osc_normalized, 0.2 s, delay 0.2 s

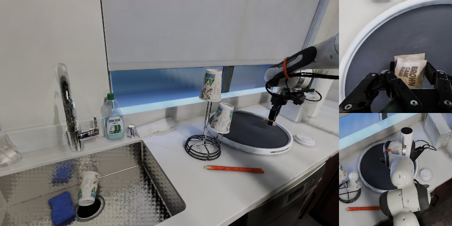R 662 -292 69, -1 0 -100, -42 91 0, 50. Camera 131 559 469, 83 -36 -42, -37 -93 5

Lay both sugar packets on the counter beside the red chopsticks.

[-0.168, 0.328, -0.001, 0.003, -0.009, 0.138, 0.29]
